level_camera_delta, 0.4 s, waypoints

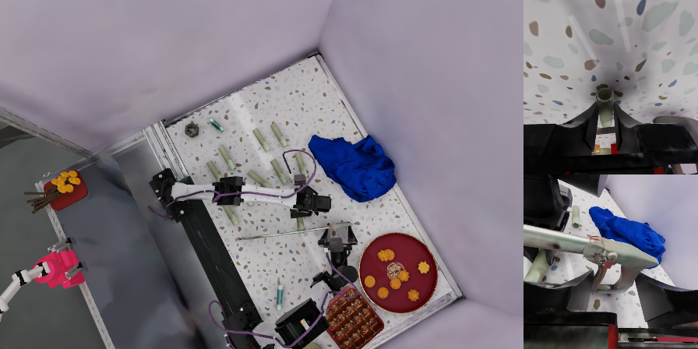R 287 1338 23, -2 9 100, 93 -37 5, 73. L 150 1416 71, 1 100 2, 99 -1 14, 25. Camera 1434, 0 99 16, 100 0 0

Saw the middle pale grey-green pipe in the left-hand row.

R530501504497500496458 L499503499499500500475
